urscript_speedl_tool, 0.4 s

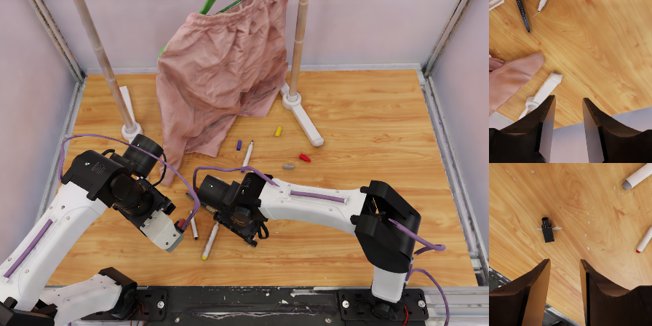R -9 894 340, -12 96 26, 54 -16 83, 32. L -236 778 348, 16 98 11, -66 19 -73, 30. Camera 979, -2 86 50, 100 3 0

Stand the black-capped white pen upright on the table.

speedl(in_tool([0.004, -0.014, 0.010, 0.18, -0.22, -0.05]), a=5) # right
rq_move(161) # right
speedl(in_tool([0.013, 0.044, 0.037, -0.11, -0.02, 0.11]), a=5) # left
rq_move(169) # left
